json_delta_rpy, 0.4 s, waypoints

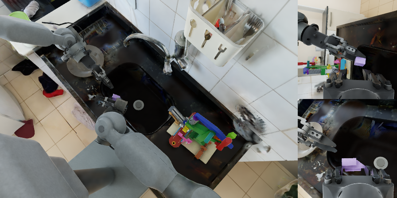R 378 161 259, 32 51 -80, 48 -81 -33, 56. L 396 217 305, 5 -90 -43, -8 43 -90, 42. Camera 293 -157 1080, 23 25 -94, 73 -68 0

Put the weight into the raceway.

{"right": {"position": {"x": 0.1, "y": 0.0, "z": 0.2}, "rotation": {"roll": 0.1, "pitch": 0.0, "yaw": 0.0}, "grip": 0.17}, "left": {"position": {"x": -5.2, "y": 8.2, "z": -11.6}, "rotation": {"roll": 0.3, "pitch": -7.7, "yaw": -7.8}, "grip": 0.47}}
